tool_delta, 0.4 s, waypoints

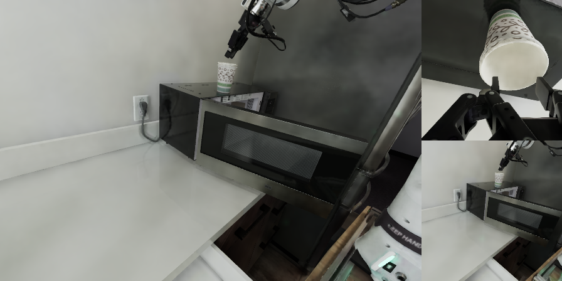R 82 -9 873, -38 91 18, -42 0 -91, 48. Camera 449, 5 42 91, 99 -12 0

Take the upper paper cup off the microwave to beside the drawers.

R507499525500500501500
